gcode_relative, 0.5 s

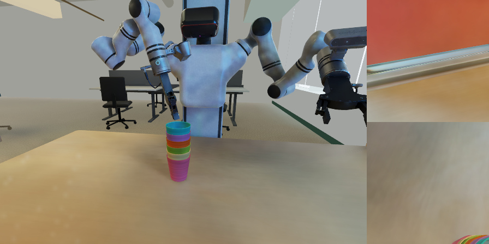R 295 -73 206, 4 29 -96, 93 34 14, 22. L 431 325 248, 81 -22 -55, -27 -96 -3, 64. Camera 835 38 341, -95 -15 -28, -15 99 0

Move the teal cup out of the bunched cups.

T1 G91 G1 X1.0 Y2.9 Z-17.0 A0.0 B0.0 C0.0 S21.8
